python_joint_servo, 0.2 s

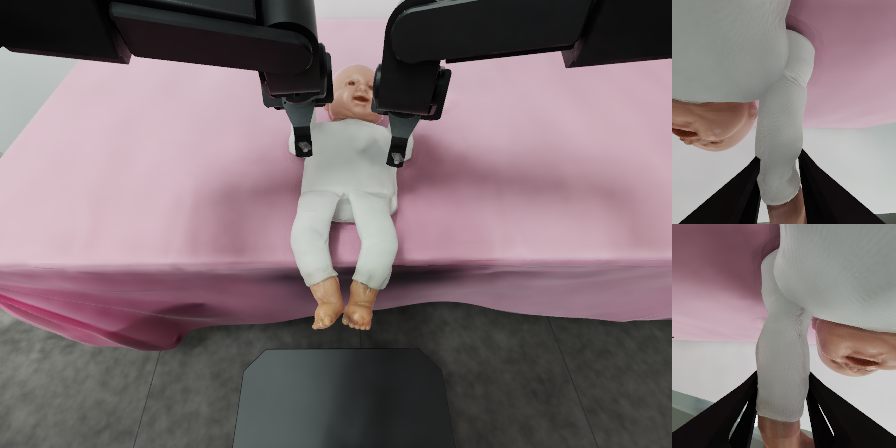R joints -91 16 105 -92 -11 79 63, 639 -105 127, 75 -27 -61, 28 96 -8, 45. L joints 92 -19 -104 98 -22 -75 -25, 651 85 130, 73 7 -68, -10 99 0, 34. Torso joints 117. Base. Camera 216 26 423, 50 -1 -87, 0 -100 0
right.servo_j([-1.592, 0.284, 1.836, -1.609, -0.198, 1.385, 1.097])
right.gripper.move(0.045)
left.servo_j([1.611, -0.333, -1.821, 1.704, -0.390, -1.308, -0.437])
left.gripper.move(0.034)
torso.move(0.117)
base.move(0.000, 0.000, 0.000)

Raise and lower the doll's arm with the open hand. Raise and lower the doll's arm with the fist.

right.servo_j([-1.591, 0.274, 1.842, -1.621, -0.192, 1.397, 1.092])
right.gripper.move(0.034)
left.servo_j([1.616, -0.336, -1.816, 1.710, -0.384, -1.314, -0.441])
left.gripper.move(0.024)
